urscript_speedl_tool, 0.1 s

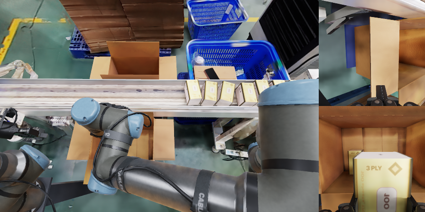R -203 701 154, 1 100 0, 100 -1 0, 62. L -576 774 176, 67 74 0, 74 -67 0, 0. Camera 802, 0 92 40, 100 0 0

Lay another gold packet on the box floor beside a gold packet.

speedl(in_tool([-0.016, -0.020, 0.021, 0.00, 0.00, 0.00]), a=5) # right
rq_move(127) # right
speedl(in_tool([0.000, 0.000, 0.000, 0.00, 0.00, 0.00]), a=5) # left
rq_move(255) # left
